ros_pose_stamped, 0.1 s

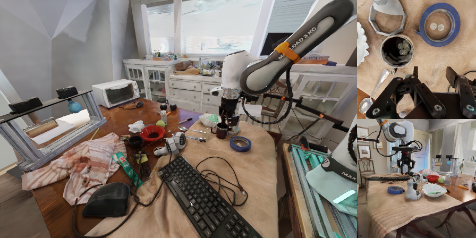R 427 -36 139, -6 -5 -100, -68 73 1, 56. Camera 360 544 498, 46 -73 -51, -85 -52 -2
pose: {position: {x: 0.4273, y: -0.0359, z: 0.1386}, orientation: {x: 0.368, y: -0.929, z: 0.011, w: 0.035}}
gripper: {position: 0.0557}

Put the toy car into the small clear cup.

pose: {position: {x: 0.4574, y: -0.0284, z: 0.1295}, orientation: {x: 0.482, y: -0.876, z: 0.027, w: 0.026}}
gripper: {position: 0.0547}
